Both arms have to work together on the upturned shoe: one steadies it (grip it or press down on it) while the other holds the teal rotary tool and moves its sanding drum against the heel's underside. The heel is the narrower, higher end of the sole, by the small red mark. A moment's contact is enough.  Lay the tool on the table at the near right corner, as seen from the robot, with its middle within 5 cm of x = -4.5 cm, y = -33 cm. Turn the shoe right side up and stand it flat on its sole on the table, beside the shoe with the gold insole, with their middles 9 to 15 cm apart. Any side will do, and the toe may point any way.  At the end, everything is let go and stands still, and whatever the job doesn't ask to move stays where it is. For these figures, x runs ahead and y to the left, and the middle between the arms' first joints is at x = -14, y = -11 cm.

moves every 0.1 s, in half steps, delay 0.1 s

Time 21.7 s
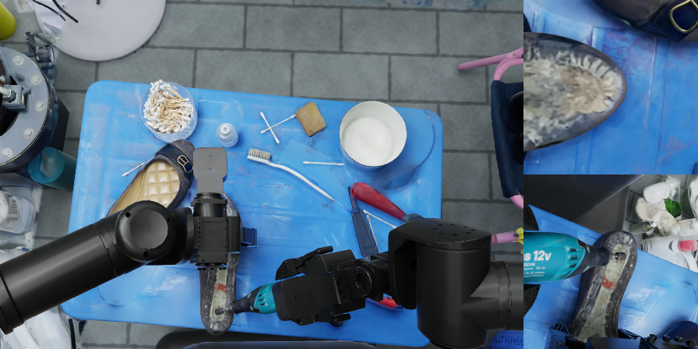C580 R506748246451586488476500597045e611661240 L480774268500600500600500501079e410679234

R502512499
R502508499
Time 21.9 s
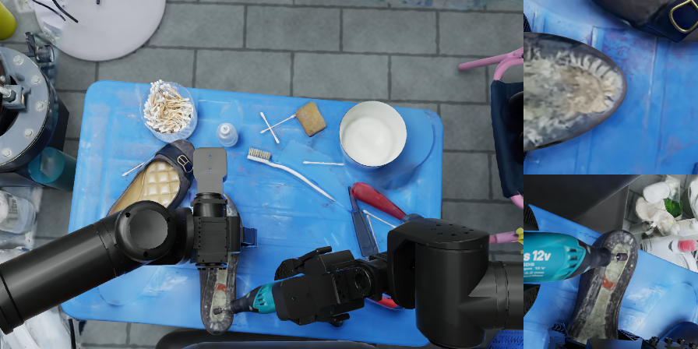C580 R506749246450586487476500597045e611661240 L480774268500600500600500501079e410679234

hold
hold
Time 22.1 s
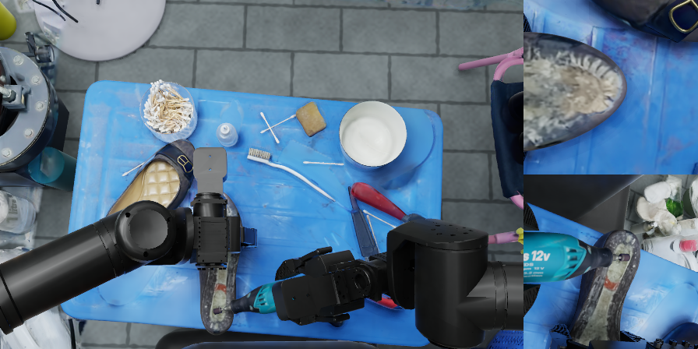C580 R506749246451586488476500597045e610661240 L480774268500600500600500501079e410679234

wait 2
R509490498498502501490
R517482499
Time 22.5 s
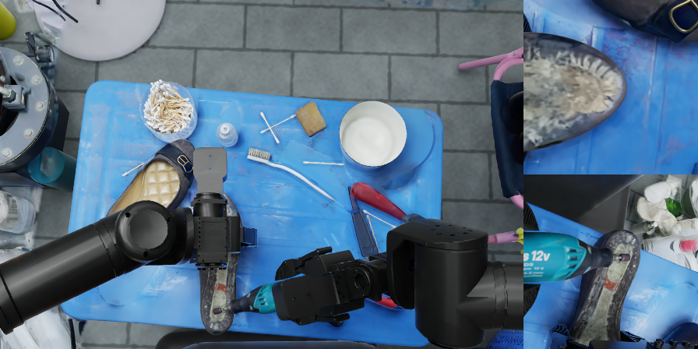C580 R506749245451586487476500597045e611661240 L480774268500600500600500501079e410679234

R533478497501502504490 L500496500
R542478492503502508490 L500490503
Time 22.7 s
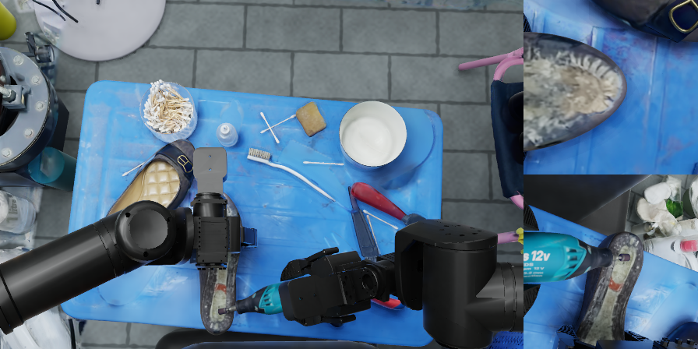C580 R509748245450586488477500597045e613658238 L480774268500600500600500501079e410679234

R559492484505506509490 L496466505500498497490
R563504476504506512490 L496446511501498494490
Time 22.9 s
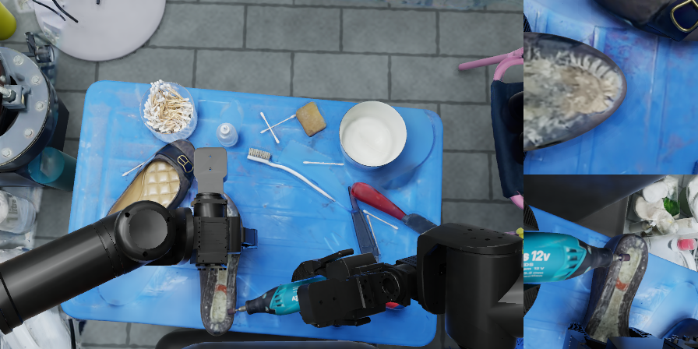C580 R513746245447584490478498597045e618653235 L480772268501600499600499501079e409678234

R569514471503506510490 L498432517500498487490
R572516475505508509490 L501428517501500482490
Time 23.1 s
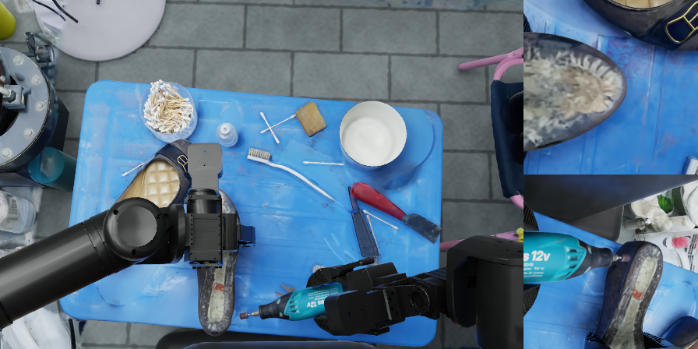C580 R519746242442581493480495598045e623648230 L479766268504600499600497502079e406676234

R545510483501504504490 L498454514501500489490
R546512482501504504490 L505462513502498483490
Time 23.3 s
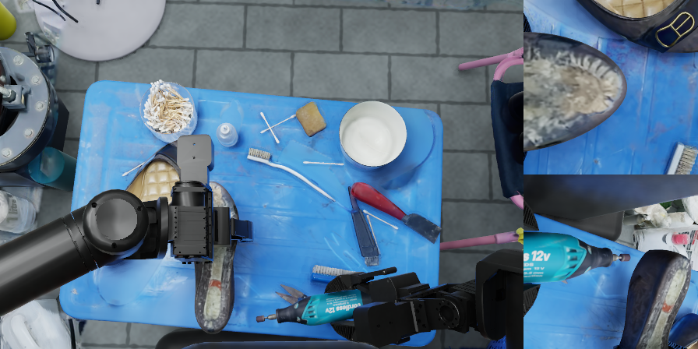C580 R525747240440580495482493598045e626643227 L479760270509600499600491503079e402674233

R552508482506506511490 L510456513499498473490
R577520473503508508490 L505452519500496467490e454464493
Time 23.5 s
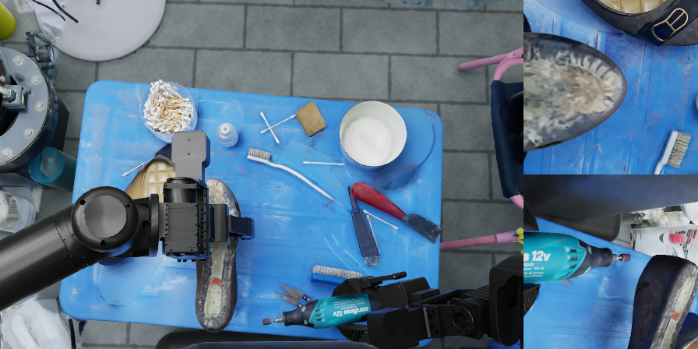C580 R528747239437577497484490598045e627640225 L481756270517599499599483503079e399672233

R574520475503506510490 L508452519500496464490
R571524480503506510490 L506454518500498464490
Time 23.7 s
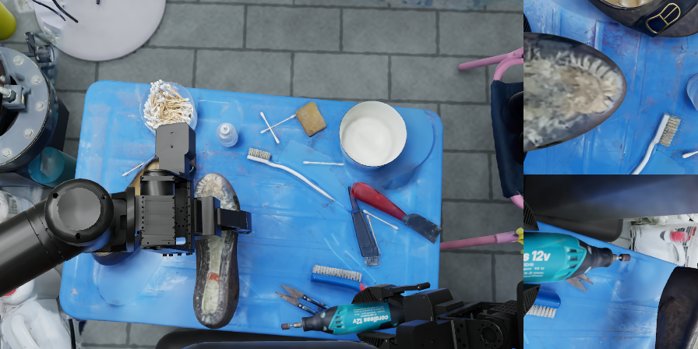C580 R535749236433575500487488598045e629637222 L482751272530595499595470505079e395669232

R572530482503506508490 L506456518499498463490
R570534483502506506490 L506456521499496463490
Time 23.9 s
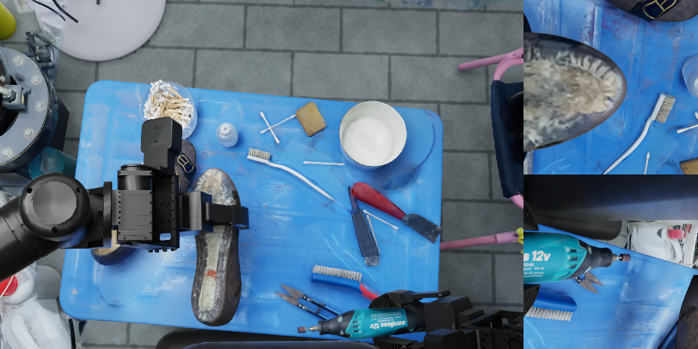C580 R542751235430572503490486598045e629636221 L484746273543590498590457505079e391666231

R567536486502506506490 L503458520499496466490
R555540490504504505490 L505458519499496466490
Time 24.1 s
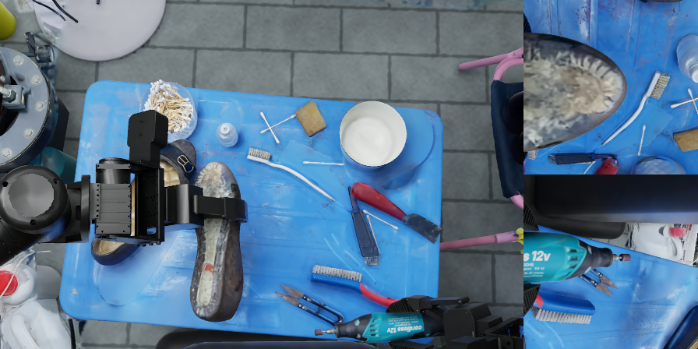C580 R548754233428570505492485598045e629637220 L485742275555584499583445506079e389663229

R544540491502502503490 L505460516499496466490
R525526496 L499478511500496480490
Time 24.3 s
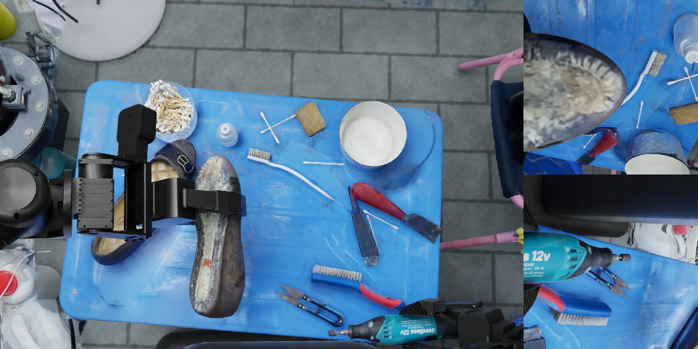C580 R553758232427568507494483598045e628640220 L486737277566575499575435507079e387662228

R513524497 L500480510499498483490
R504526499 L506474511497498477490
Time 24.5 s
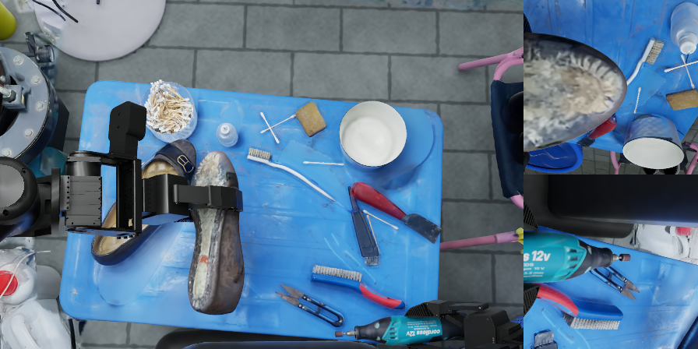C580 R555761232427568507494483598045e627642221 L486734277571570499570429508079e386661228

R504526499 L500476513498496478490
R504516499 L497488510500498490490
